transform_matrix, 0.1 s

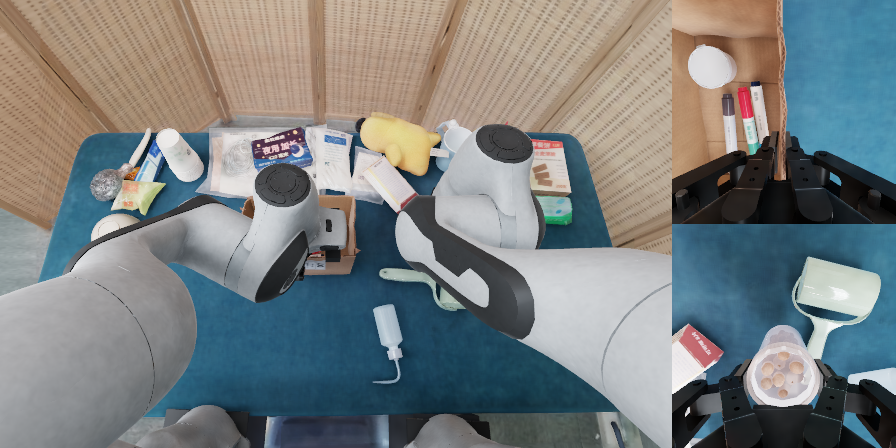R 414 -202 156, -1 0 -100, -100 -6 1, 51. L 360 71 129, -1 2 -100, -100 -5 0, 4. Camera 153 0 855, 37 0 -93, 3 -100 2
right matrix: 0.058 -0.998 -0.010 0.414 -0.998 -0.058 0.004 -0.202 -0.005 0.010 -1.000 0.156; gripper: 0.051
left matrix: 0.051 -0.999 -0.006 0.360 -0.999 -0.051 0.015 0.071 -0.015 0.005 -1.000 0.129; gripper: 0.004

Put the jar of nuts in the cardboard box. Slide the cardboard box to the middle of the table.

right matrix: 0.057 -0.998 -0.009 0.414 -0.998 -0.057 0.004 -0.202 -0.005 0.009 -1.000 0.156; gripper: 0.011
left matrix: 0.060 -0.998 -0.004 0.360 -0.998 -0.060 0.004 0.068 -0.004 0.004 -1.000 0.129; gripper: 0.036
